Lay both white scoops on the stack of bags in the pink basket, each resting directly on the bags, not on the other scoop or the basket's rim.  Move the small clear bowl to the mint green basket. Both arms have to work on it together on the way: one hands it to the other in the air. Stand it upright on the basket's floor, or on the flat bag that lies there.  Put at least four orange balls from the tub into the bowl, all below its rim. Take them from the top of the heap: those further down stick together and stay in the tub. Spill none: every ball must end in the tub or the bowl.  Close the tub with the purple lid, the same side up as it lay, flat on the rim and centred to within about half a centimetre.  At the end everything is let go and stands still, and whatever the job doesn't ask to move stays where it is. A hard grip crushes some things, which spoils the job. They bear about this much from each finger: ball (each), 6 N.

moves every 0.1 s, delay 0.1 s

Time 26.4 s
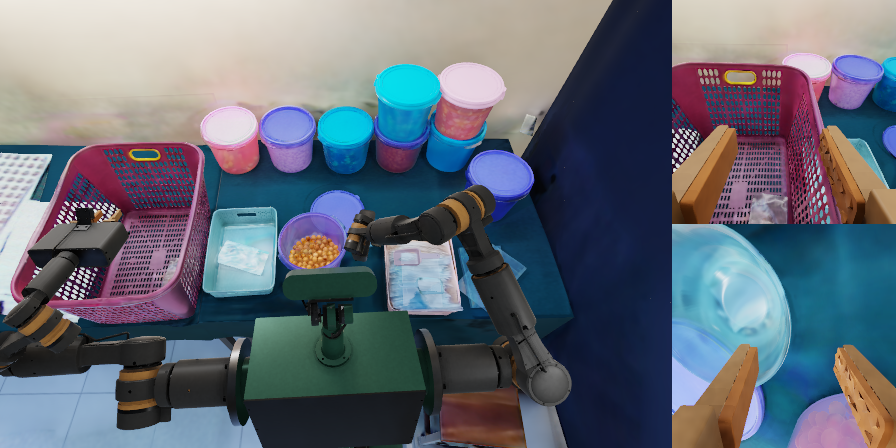C557 R520768403506595530478531407032e548642343 L370669369499537593600499501035e309684284

hold
hold
hold
R502511505e498507506
R505531514e494522517
R505534513e493525518
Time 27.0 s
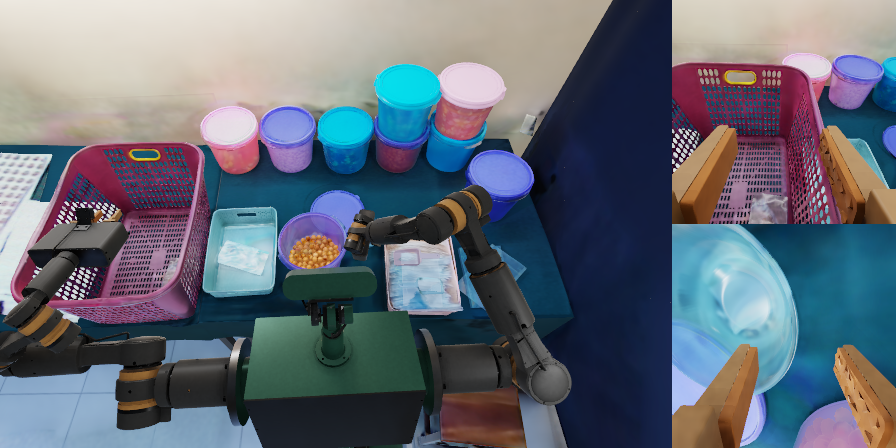C557 R520773406506595530479531407032e547645345 L370669369499537593600499501035e309684284

R503517505e496512508
R501504501
hold
hold
hold
R500500500500500500468 L500500500500500500494
